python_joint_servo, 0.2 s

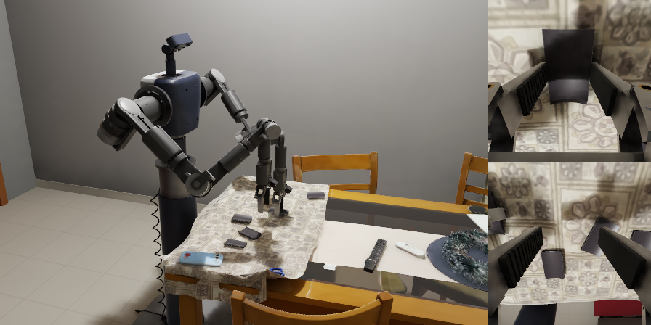R joints -40 86 59 -87 33 126 41, 477 -166 107, 0 1 -100, -1 -100 -1, 64. L joints -134 -111 153 -61 -31 99 -66, 493 6 11, 0 0 -100, 0 -100 0, 49. Camera 950 -1673 869, -32 88 -34, 94 35 0
right.servo_j([-0.705, 1.494, 1.028, -1.525, 0.576, 2.203, 0.708])
right.gripper.move(0.064)
left.servo_j([-2.347, -1.944, 2.671, -1.065, -0.540, 1.731, -1.152])
left.gripper.move(0.049)

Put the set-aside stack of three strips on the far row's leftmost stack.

right.gripper.move(0.065)
left.servo_j([-2.358, -1.945, 2.661, -1.080, -0.544, 1.755, -1.156])
left.gripper.move(0.043)
